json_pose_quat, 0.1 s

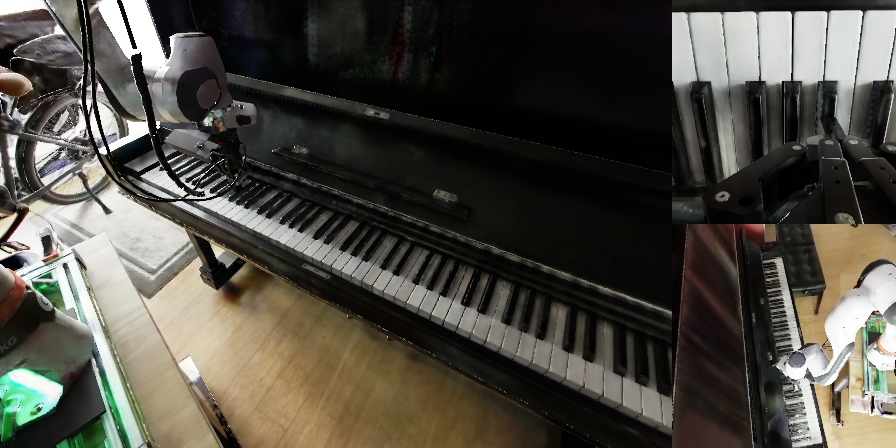R 438 217 23, 0 -2 -100, -29 96 -2, 1. Camera 209 -469 530, 45 56 -70, 76 -65 -4
{"arm": {"position": [0.438, 0.217, 0.023], "rotation": [0.000, 0.146, -0.989, 0.008], "gripper": 0.001}}

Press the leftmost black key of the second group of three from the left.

{"arm": {"position": [0.430, 0.217, 0.020], "rotation": [0.003, 0.154, -0.988, -0.001], "gripper": 0.000}}
